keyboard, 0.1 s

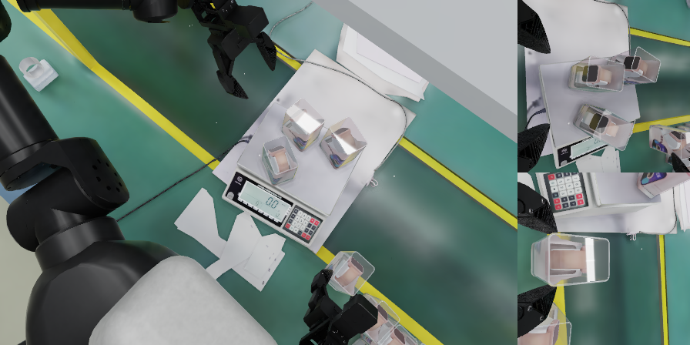R 198 829 -81, 42 79 45, 73 1 -69, 66. L 5 721 373, 45 82 -36, -65 2 -76, 89. Camera 1008, 0 98 22, 100 0 0

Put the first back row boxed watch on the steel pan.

R> a4 r11 w22 q8 x26 L> a26 r2 w14 k2 q2 l2 x1
